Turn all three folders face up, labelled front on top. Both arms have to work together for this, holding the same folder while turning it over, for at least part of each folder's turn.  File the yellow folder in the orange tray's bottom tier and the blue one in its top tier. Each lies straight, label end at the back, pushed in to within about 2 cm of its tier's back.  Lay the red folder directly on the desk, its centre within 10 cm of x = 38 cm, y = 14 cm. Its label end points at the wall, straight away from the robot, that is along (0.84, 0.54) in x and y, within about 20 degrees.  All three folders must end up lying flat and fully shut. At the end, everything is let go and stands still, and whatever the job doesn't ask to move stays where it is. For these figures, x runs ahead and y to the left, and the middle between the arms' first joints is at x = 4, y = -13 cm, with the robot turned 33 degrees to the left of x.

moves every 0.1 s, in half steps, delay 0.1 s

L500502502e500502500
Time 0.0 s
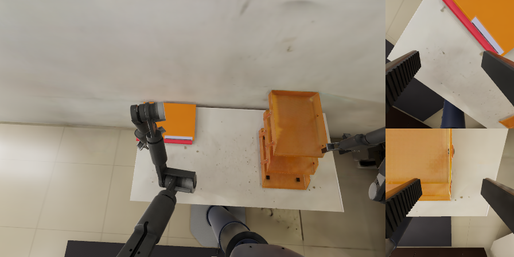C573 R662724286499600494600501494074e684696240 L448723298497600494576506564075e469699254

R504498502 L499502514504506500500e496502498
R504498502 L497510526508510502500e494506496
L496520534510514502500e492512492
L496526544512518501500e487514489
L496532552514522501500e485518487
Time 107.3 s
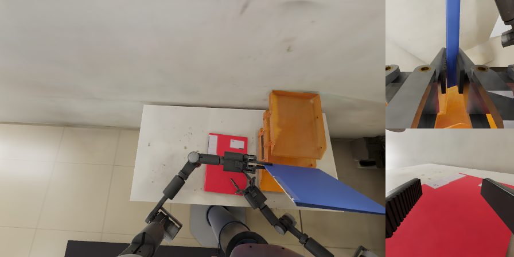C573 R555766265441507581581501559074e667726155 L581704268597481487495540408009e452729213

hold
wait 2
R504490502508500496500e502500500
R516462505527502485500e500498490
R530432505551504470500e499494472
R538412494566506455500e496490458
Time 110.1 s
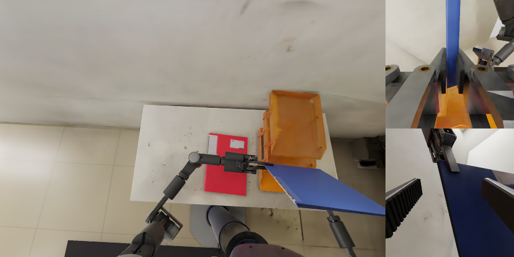C573 R596711262425444535506442419074e675726160 L581704268597481486495540409009e452729213

R603458513582508462500e538496590
R600464508577506465500e536492587
R598470506571506467500e535488579
R592474502563504469500e533484571
R582480502555504474500e529482563
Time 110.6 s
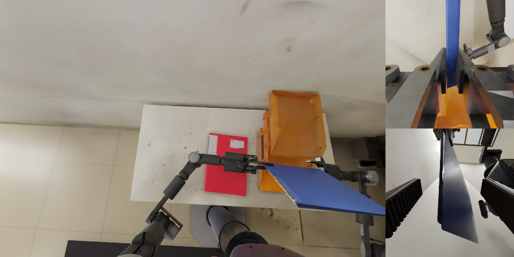C573 R621703262409459502493511401074e684725181 L581704268597481486495540409009e452729213

R568484503543504480500e524484549
R552488500531502485500e518486537
R530492501518500491500e511492522
R512496503506500496500e504496510
hold
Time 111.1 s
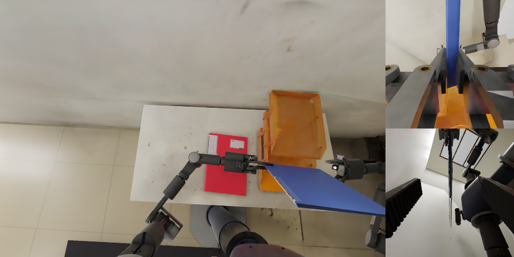C573 R634701262404473493495541409074e689722192 L581704268597481486495540409009e452729213

hold
hold
hold
R488498499500500500470
R476494497500500500470
R472492497500500500479
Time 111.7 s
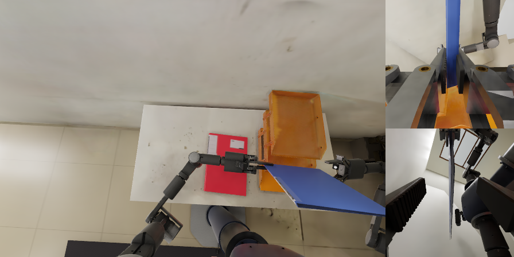C573 R634700262404474493495541409056e689722192 L581704268597481486495540409009e452729213

R472494497
R472494497
R472494495 Le488496511
R472492497 Le487496513
R478494497
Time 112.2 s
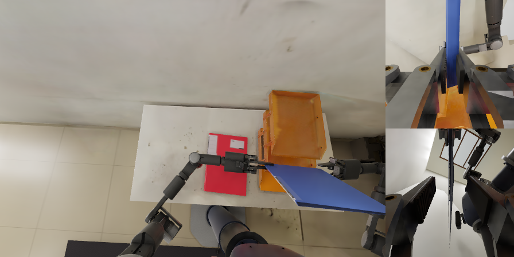C573 R626698262404474494495541409043e686723190 L581704268597481487496540408009e452729213

R490498498502500502460
R498500500500500502460
R500500500500500500469
R500500500500500500489
R500500500
